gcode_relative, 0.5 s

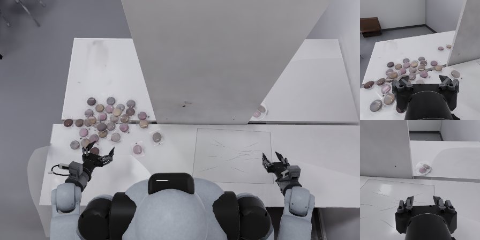R 257 -418 117, 73 5 -69, 7 -100 0, 59. L 297 314 169, 78 -25 -57, -30 -95 1, 90. Camera 7 -20 1326, 33 0 -95, -1 -100 -1

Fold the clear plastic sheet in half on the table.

T1 G91 G1 X-15.7 Y-35.0 Z-55.6 A0.0 B4.0 C-6.6 S40.8
